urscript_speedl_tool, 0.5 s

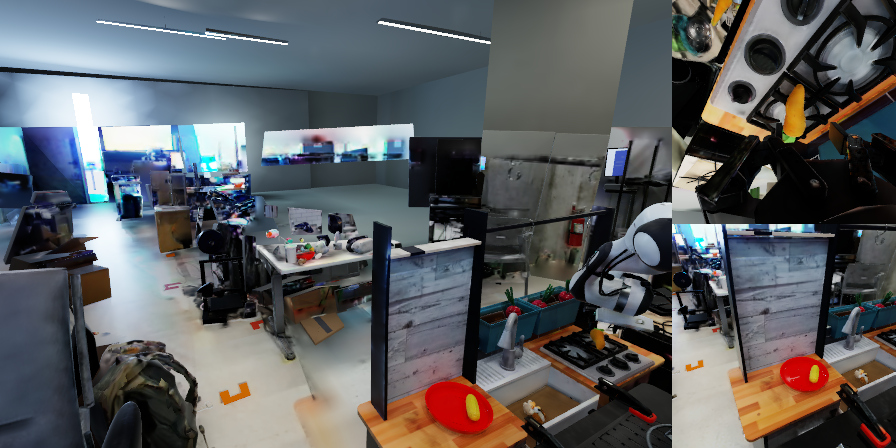R 942 619 1023, 21 89 41, -88 -1 48, 60. Camera 841, 0 23 97, 100 0 0

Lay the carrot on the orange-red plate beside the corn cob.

speedl(in_tool([0.001, -0.001, 0.001, 0.00, 0.00, 0.00]), a=5)
rq_move(82)
